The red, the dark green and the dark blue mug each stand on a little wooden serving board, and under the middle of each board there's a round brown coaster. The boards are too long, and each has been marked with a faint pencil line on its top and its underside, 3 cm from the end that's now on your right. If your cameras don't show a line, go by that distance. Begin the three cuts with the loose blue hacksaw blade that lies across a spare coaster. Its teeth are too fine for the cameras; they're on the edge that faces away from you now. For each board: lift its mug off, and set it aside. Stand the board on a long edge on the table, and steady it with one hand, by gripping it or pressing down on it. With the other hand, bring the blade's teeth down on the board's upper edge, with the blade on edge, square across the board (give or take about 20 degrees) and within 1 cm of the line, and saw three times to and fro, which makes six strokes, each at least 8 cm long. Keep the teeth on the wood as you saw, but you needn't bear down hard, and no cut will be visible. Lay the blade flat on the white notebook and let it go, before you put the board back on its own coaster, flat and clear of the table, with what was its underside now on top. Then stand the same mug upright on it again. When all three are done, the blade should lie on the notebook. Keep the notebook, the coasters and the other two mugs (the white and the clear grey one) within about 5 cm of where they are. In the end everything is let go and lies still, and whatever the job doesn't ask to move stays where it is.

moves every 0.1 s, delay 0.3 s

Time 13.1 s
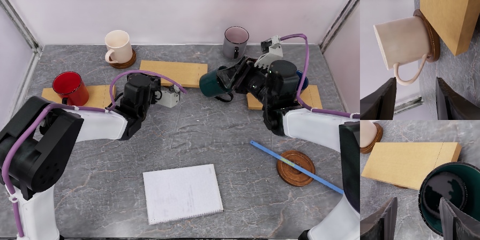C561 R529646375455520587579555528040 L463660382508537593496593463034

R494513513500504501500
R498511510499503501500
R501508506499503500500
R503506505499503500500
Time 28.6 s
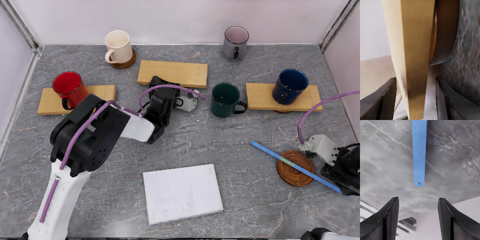C561 R606668294500600499556501583037 L478676390508530595499595470034

L495501500495501502500
L494501499496501502500
L494501499496501502500
L494501499496501502500
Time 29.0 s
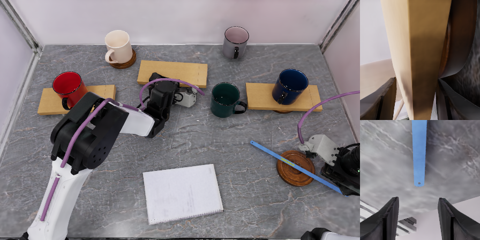C561 R606668294500600499556501583037 L477677393507532595498595468034

L494502499496501502500
L494502499496501502500
L495502499496501502500
L494502499497500502500
L495502499
L496502498
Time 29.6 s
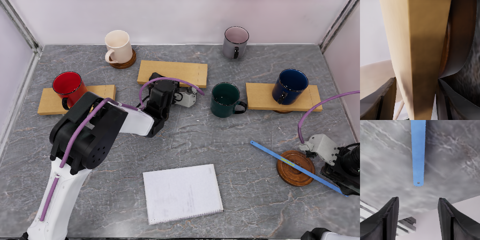C561 R606668294500600499556501583037 L477677393508533594497594467034

L498501498
L499501498
L499501498
L499501498
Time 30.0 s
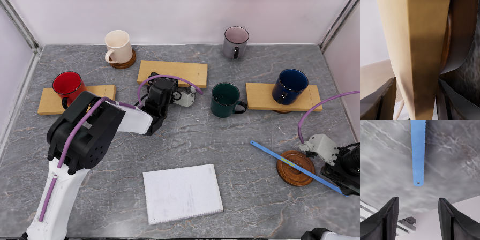C561 R606668294500600499556501583037 L476677393507535593496594465034

hold
hold
hold
hold
R504503500501499500500 L501493502502500498500
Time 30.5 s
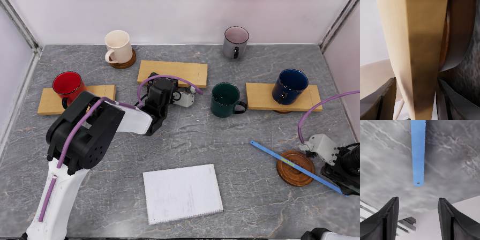C561 R606668294500600499556501583037 L476677393507536593496593465034

R508507501502499499500 L502485504504499497500
R512514500 L502478506506499497493
R514522498 L503472507507499496493
R509529496 L503467508507499496486
R502534493498498501500 L504462509508499495491
R497530493498497502500 L504454511509499495486
